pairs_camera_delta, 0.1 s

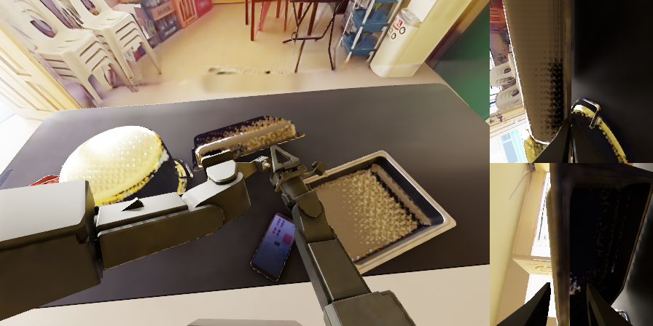R 78 -27 514, -40 -83 40, -3 44 90, 34. L -68 3 487, -26 -30 92, 24 90 36, 2. Camera 564, -3 -55 -84

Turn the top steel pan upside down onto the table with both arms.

R: position x=+22 y=+6 z=-9 rotation rx=+0.8 ry=+0.0 rz=-0.2 grip=+1 | L: position x=+2 y=+6 z=+0 rotation rx=+0.8 ry=-0.2 rz=+0.0 grip=-2
